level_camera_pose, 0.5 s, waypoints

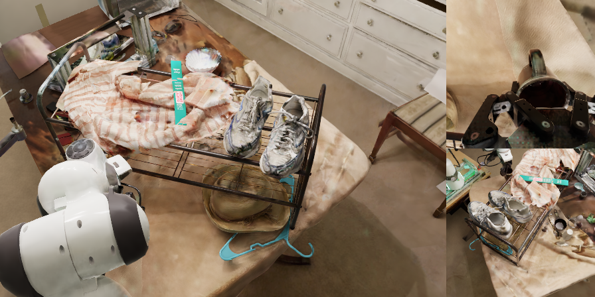R -329 1117 650, 4 99 9, -100 3 9, 76. Camera 1245, 0 78 62, 100 0 0
R418779412504599509400503509076

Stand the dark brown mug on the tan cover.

R414797415501600508400500509035
